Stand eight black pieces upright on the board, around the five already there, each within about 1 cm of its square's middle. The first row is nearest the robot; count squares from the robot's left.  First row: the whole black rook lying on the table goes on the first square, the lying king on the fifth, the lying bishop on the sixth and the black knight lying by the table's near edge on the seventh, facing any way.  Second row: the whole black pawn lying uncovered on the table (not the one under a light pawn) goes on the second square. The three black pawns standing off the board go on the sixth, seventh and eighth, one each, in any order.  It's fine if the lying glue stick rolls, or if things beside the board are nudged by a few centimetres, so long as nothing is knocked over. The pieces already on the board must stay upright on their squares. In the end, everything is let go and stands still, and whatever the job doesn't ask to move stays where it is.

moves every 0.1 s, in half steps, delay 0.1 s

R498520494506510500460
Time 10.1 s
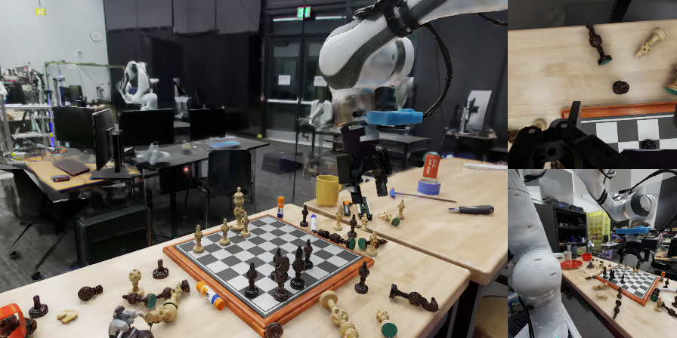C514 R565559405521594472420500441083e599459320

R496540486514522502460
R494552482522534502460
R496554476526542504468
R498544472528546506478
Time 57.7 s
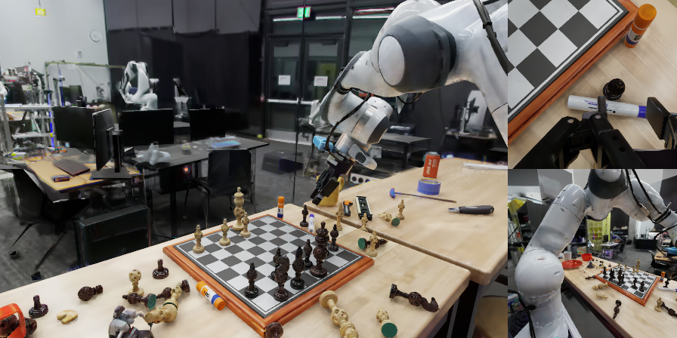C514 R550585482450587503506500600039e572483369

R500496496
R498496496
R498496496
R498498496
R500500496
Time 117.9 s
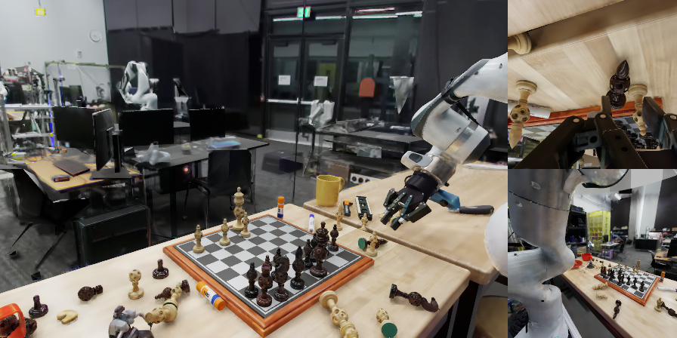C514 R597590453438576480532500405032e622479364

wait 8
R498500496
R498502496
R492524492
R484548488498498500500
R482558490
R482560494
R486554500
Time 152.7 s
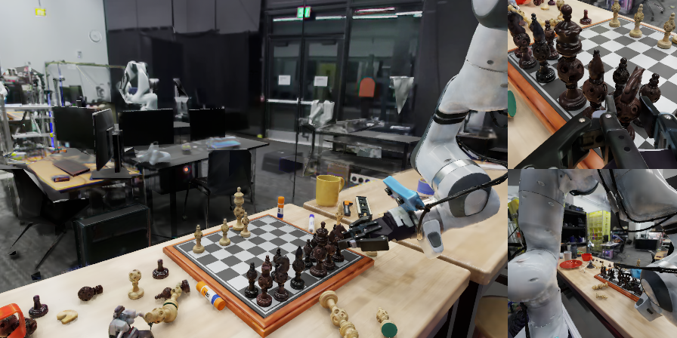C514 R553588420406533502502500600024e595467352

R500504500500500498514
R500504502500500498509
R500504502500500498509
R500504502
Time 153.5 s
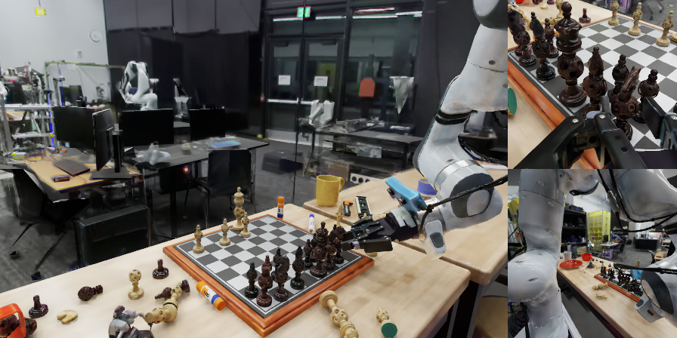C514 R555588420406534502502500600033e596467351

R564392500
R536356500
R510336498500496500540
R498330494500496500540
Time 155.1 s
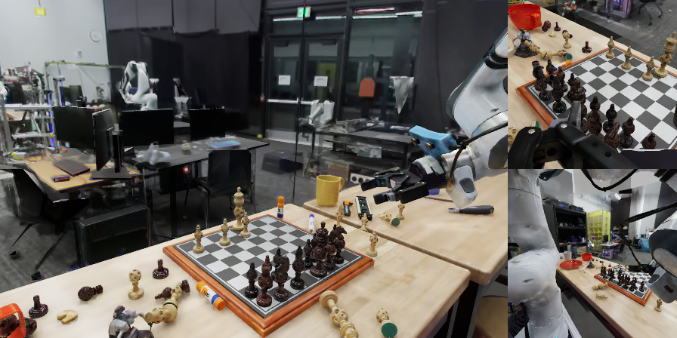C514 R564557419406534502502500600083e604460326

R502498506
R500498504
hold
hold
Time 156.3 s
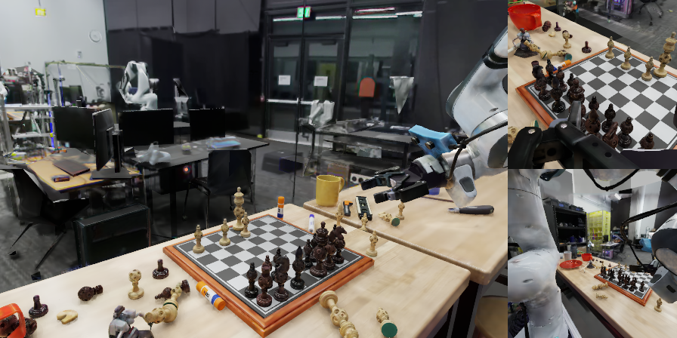C514 R564557420406534501501500600083e604460327

hold
hold
hold
hold
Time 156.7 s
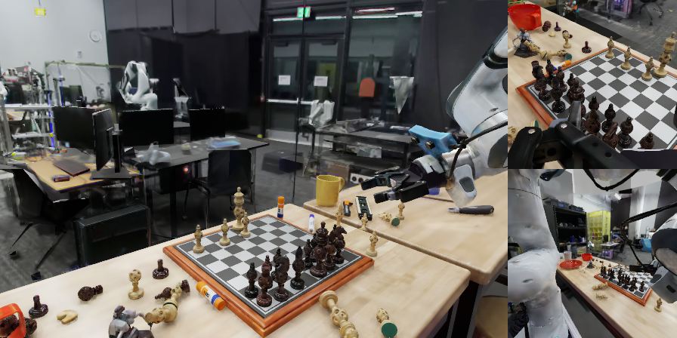C514 R564557420406534501501500600083e604460327

done
